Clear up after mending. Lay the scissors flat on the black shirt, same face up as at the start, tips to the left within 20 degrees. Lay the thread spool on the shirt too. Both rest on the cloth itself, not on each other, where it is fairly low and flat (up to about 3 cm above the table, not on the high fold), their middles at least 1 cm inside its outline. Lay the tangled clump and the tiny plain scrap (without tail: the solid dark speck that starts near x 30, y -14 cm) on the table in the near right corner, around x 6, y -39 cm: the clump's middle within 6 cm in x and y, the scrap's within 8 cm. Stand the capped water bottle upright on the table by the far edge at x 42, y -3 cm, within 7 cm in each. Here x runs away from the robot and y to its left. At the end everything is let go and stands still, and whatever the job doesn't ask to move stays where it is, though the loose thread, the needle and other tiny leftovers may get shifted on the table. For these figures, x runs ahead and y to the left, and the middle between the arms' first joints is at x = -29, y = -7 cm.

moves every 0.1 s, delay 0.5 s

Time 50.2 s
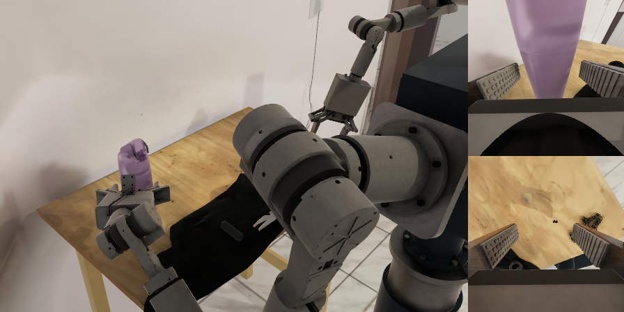C533 R562674531470595496595531509078e646584576 L442654454492537593600500509082e500659338

L500500501500500500469e493498493
L500501499499501500477
L500501500500500500482
L500500500500500500482
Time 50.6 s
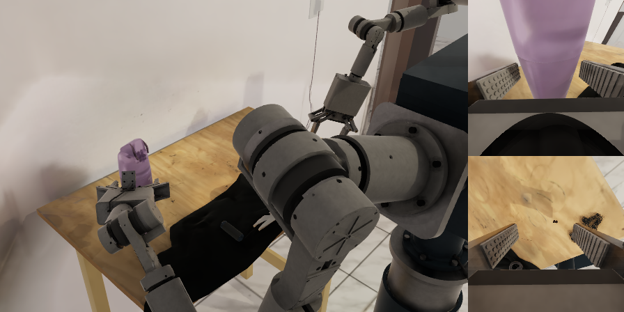C533 R562674531470595496595531509078e646584576 L442653457491537592600500509082e496658336

L501501500500500500482
L500494500
L500489500
L500487500
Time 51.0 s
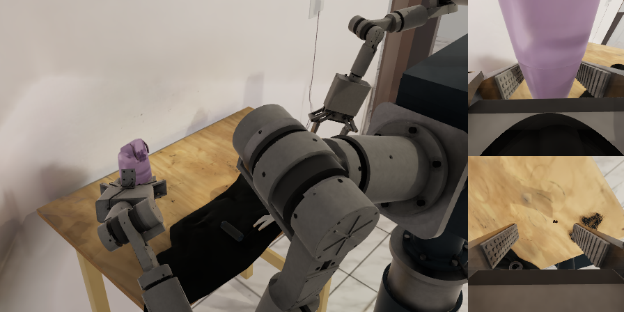C533 R562674531470595497595531509078e646584576 L442653457492537593600500509069e494657334

L500486500e485495494
L499492501e487496493
hold
hold
